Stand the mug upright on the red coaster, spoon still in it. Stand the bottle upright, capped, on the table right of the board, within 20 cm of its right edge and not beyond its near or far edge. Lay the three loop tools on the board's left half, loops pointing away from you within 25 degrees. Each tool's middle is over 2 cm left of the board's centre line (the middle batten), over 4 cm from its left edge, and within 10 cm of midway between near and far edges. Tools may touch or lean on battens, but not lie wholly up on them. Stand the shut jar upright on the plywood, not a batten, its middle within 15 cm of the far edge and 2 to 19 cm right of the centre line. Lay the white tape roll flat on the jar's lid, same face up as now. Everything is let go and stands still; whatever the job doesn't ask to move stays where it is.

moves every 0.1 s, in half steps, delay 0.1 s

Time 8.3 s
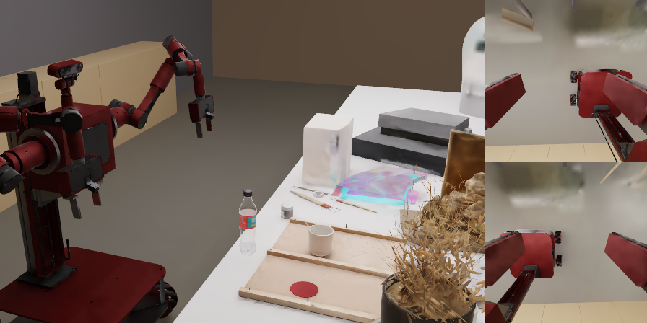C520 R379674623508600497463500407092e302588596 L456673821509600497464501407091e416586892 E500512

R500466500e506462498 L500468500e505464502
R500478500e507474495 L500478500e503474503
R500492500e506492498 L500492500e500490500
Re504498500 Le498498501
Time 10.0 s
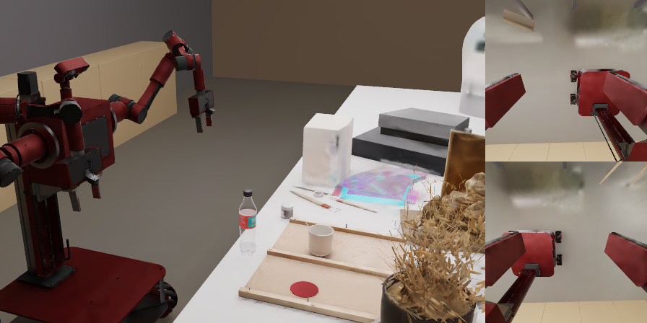C520 R379668624508600497463500407092e302583596 L456668821509600497464501407091e417581892 E501547

B505499500
B509498500
B514497500
B517496500
B519496500
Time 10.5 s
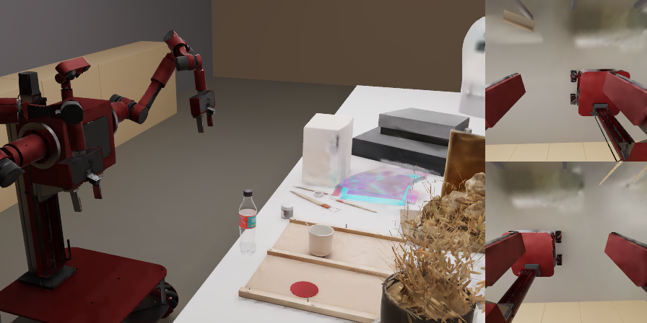C520 R381668623508600497463500407092e304583595 L458668820509600497464501407091e418581891 E501547

B519495500
B519495500
B519495500
B519496500
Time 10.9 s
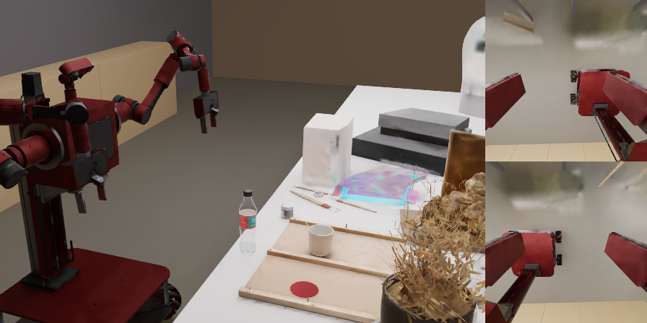C520 R385668620508600497463500407092e308583592 L462668817509600497464501407091e422581888 E501547

B518496500
B518496500
B518496500
B519495500
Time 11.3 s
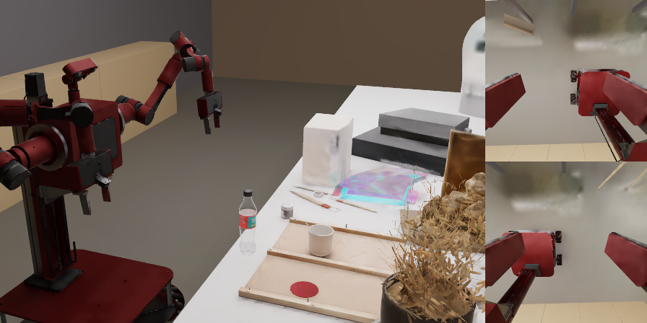C520 R389668617508600497463500407092e312583590 L466668814509600497464501407091e426581885 E501547

B519495500
B519495500
B519496500
B519496500
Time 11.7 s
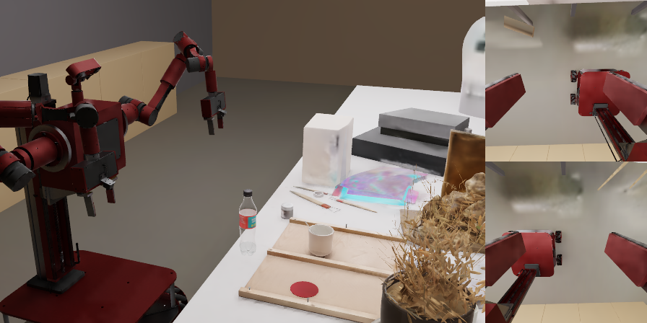C520 R393668615508600497463500407092e316583587 L470668812509600497464501407091e430581883 E501547

B519496500
B518496500
B518495500
B518495500
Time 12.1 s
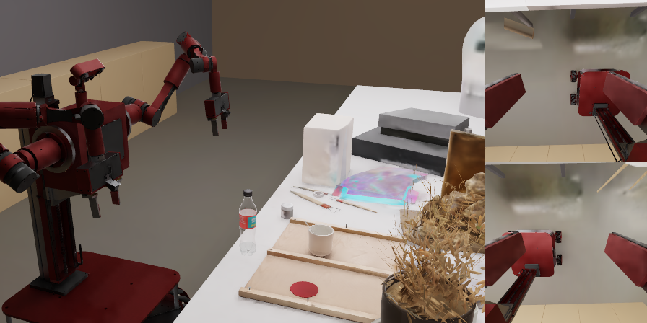C520 R397668612508600497463500407092e320583584 L474668809509600497464501407091e434581880 E501547

B519495500
B519496500
B519496500
B519496500
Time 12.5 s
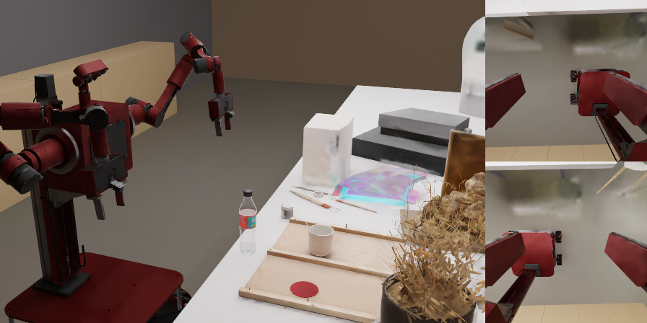C520 R401668609508600497463500407092e324583582 L478668806509600497464501407091e438581877 E501547

B518496500
B518495500
B518495500
B519495500
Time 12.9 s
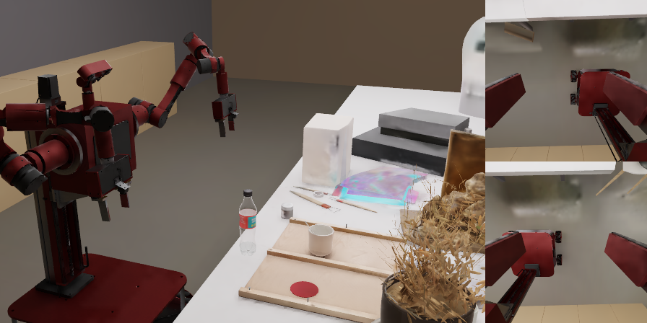C520 R405668607508600497463500407092e328583579 L482668804509600497464501407091e443581875 E501547

B519496500
B519496500
B519496500
B519496500
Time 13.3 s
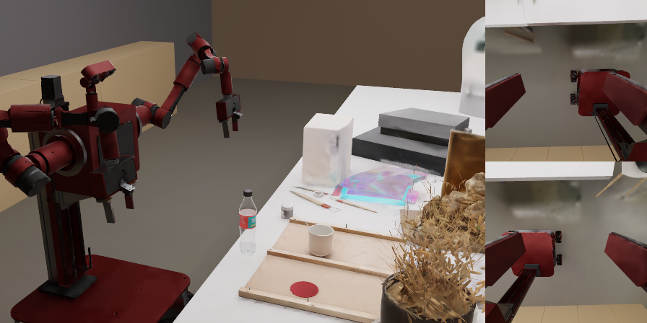C520 R409668604508600497463500407092e332583576 L486668801509600497464501407091e447581872 E501547

B519495500
B519495500
B518495500
B518496500
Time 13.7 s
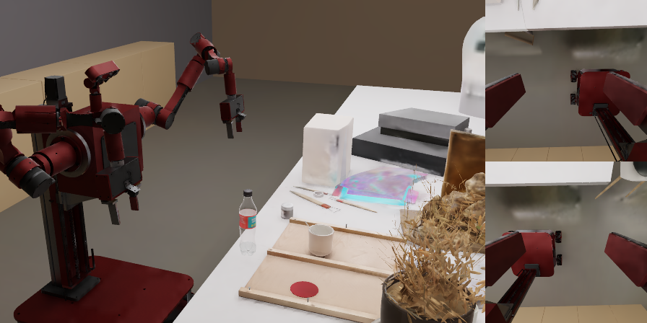C520 R413668601508600497463500407092e336583574 L490668798509600497464501407091e451581869 E501547

B518496500
B518496500
B519496500
B519495500
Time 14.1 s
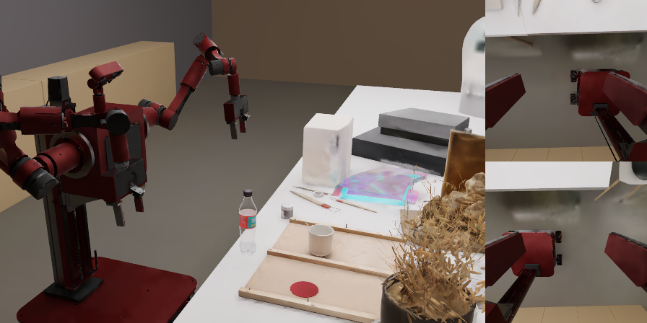C520 R417668599508600497463500407092e340583571 L494668796509600497464501407091e455581867 E501547

B519495500
B519495500
B519496500
B519496500
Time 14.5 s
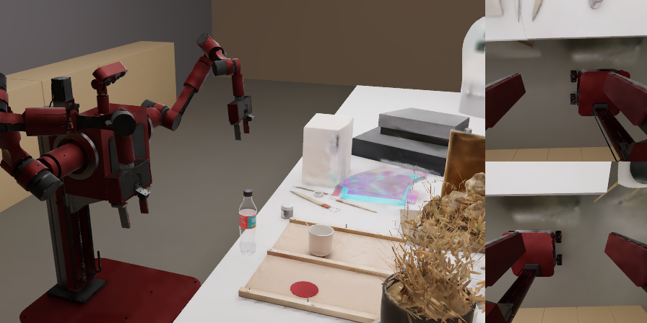C520 R421668596508600497463500407092e344583568 L498668793509600497464501407091e459581864 E501547

B519496500
B518496500
B518495500
B518495500
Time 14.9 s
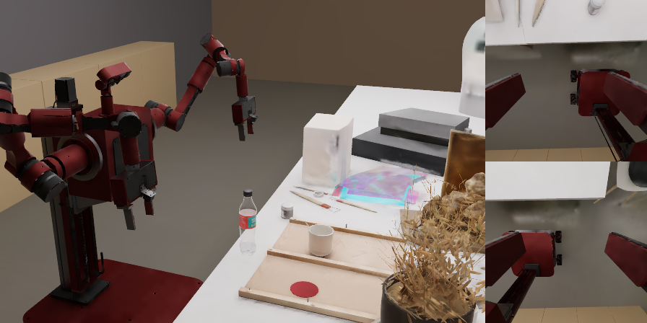C520 R425668593508600497463500407092e349583566 L502668791509600497464501407091e463581862 E501547

B518495500
B519496500
B519496500
B519496500
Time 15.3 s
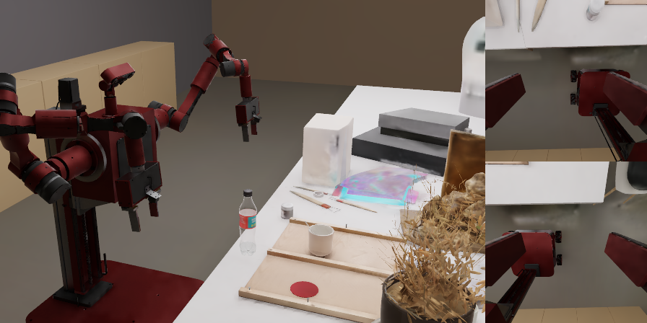C520 R429668591508600497463500407092e352583563 L506668788509600497464501407091e467581859 E501547

B519496500
B519495500
B519495500
B519495500
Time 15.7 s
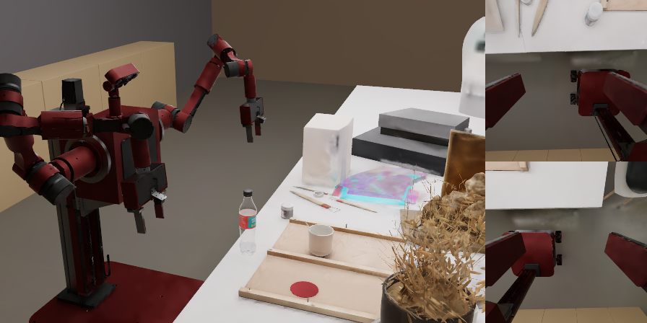C520 R433668588508600497463500407092e357583561 L511668785509600497464501407091e471581856 E501547

B518496500
B518496500
B518496500
B519496500
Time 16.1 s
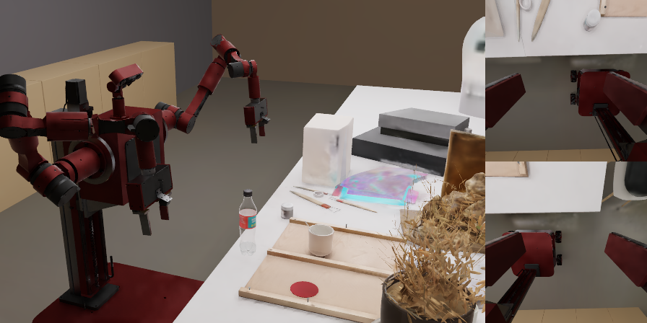C520 R437668585508600497463500407092e361583558 L515668783509600497464501407091e475581854 E501547

B519495500
B519495500
B519495500
B518496500
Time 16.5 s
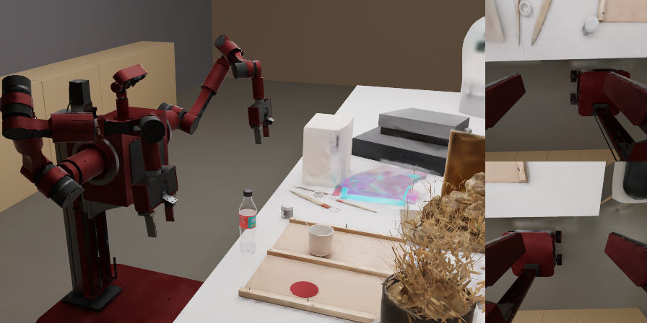C520 R441668583508600497463500407092e365583555 L519668780509600497464501407091e479581851 E501547

B518496500
B518496500
B519495500
B519495500
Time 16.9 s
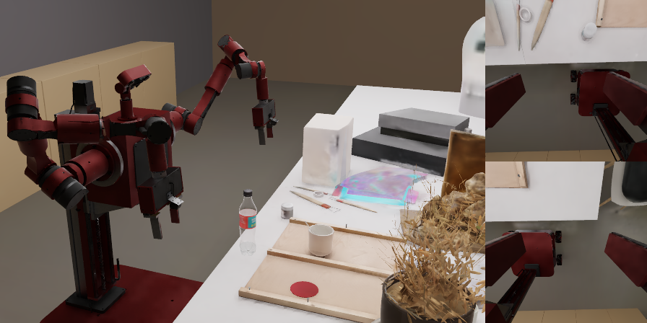C520 R445668580508600497463500407092e369583553 L523668777509600497464501407091e483581848 E501547

B519495500
B519496500
B519496500
B519496500
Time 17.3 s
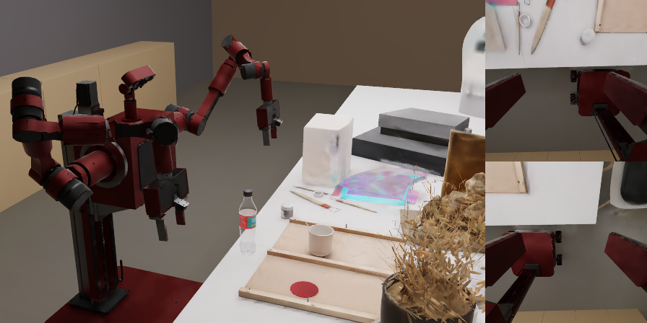C520 R449668577508600497463500407092e373583550 L527668775509600497464501407091e487581846 E501547

B519496500
B518495500
B518495500
B518495500
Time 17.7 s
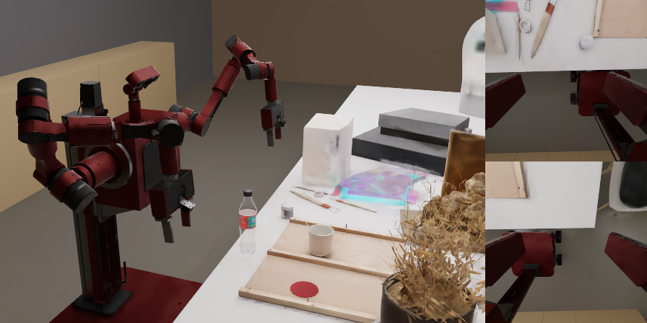C520 R454668575508600497463500407092e377583547 L531668772509600497464501407091e491581843 E501547

B519496500
B519496500
B519496500
B519496500
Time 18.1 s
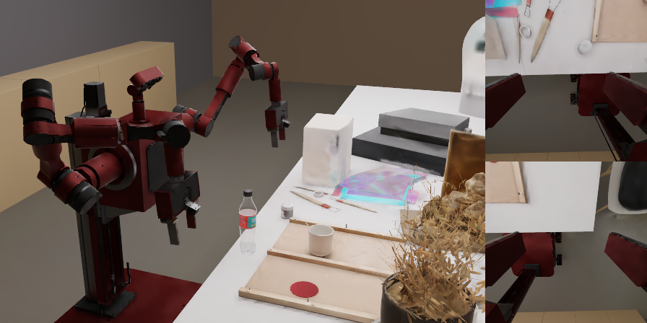C520 R458668572508600497463500407092e381583545 L535668769509600497464501407091e495581840 E501547

B518495500
B518495500
B518495500
B519496500
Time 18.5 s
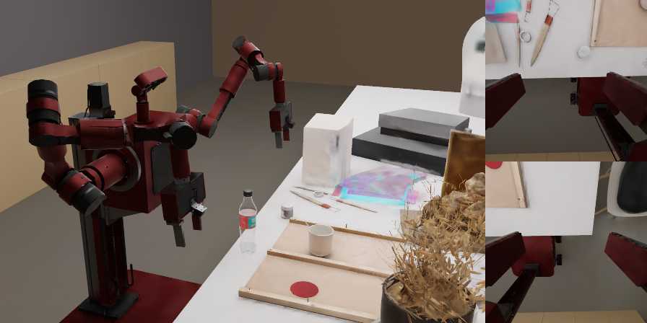C520 R462668569508600497463500407092e385583542 L539668767509600497464501407091e499581838 E501547

B519496500
B519496500
B519496500
B519496500
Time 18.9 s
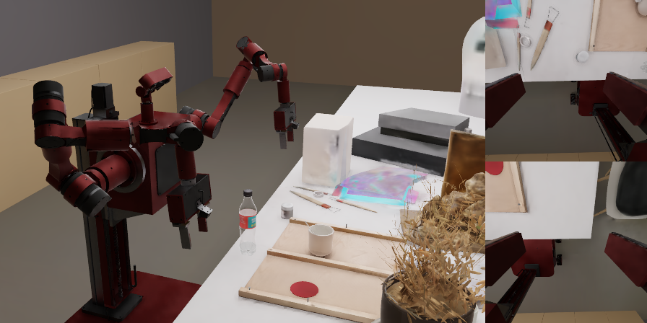C520 R466668567508600497463500407092e389583539 L543668764509600497464501407091e503581835 E501547

B518495500
B518495500
B518495500
B519496500
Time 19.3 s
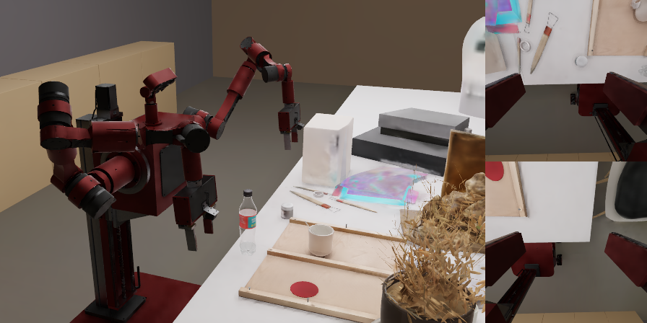C520 R470668564508600497463500407092e393583537 L547668761509600497464501407091e507581832 E501547

B519496500
B519496500
B519496500
B519495500
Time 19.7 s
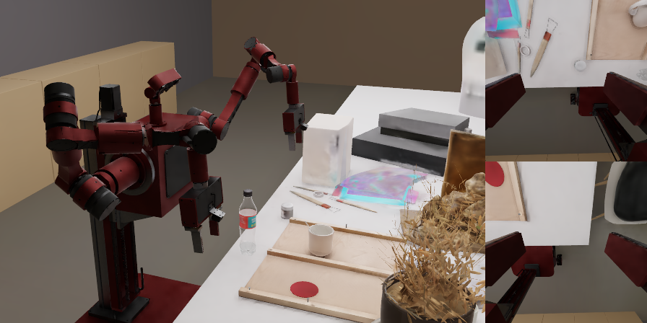C520 R474668562508600497463500407092e397583534 L551668759509600497464501407091e511581830 E501547

B519495500
B518495500
B518496500
B518496500
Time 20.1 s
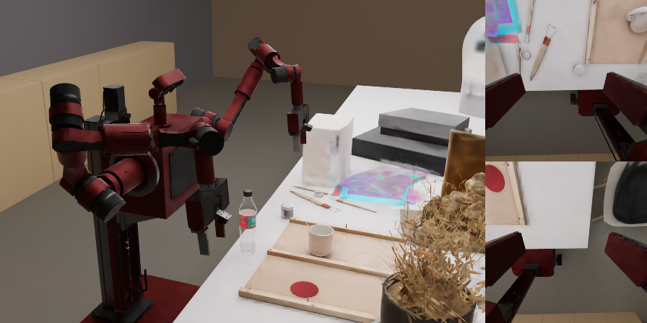C520 R478668559508600497463500407092e401583531 L555668756509600497464501407091e516581827 E501547

B519496500
B519496500
B519495500
B519495500
